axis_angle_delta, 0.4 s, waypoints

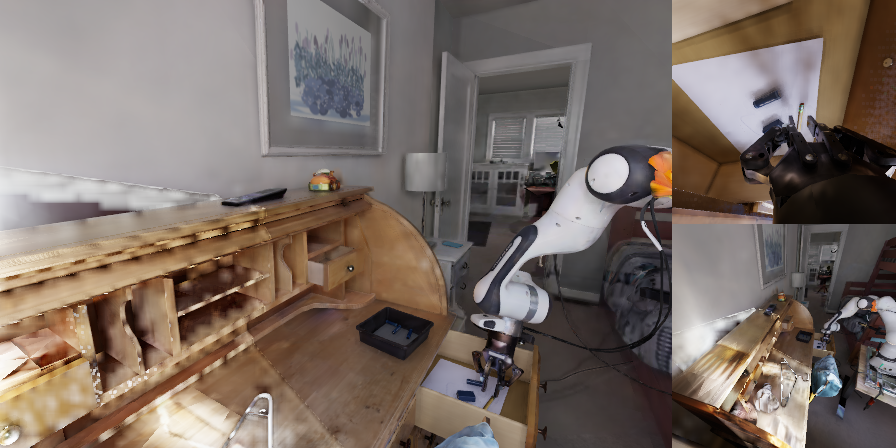R 507 -170 -120, -2 34 -94, -100 -7 0, 30. Camera 167 679 543, 75 -63 -21, -64 -76 -1

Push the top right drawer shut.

position: -1.9 1.1 11.8; rotation: -0.05 0.29 -0.96 27.4; gripper: 3.0
